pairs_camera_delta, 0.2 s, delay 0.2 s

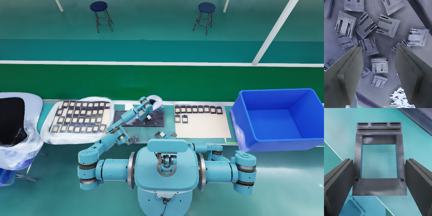R -3 247 1434, -39 6 92, 72 -60 35, 51. L -140 91 1541, 1 51 86, -71 61 -35, 33. Camera 1403, -1 -51 -86

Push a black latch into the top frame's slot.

R: position x=+0 y=+0 z=+0 rotation rx=+0.0 ry=-0.1 rz=+0.0 grip=-11 | L: position x=-1 y=+2 z=+4 grip=-9
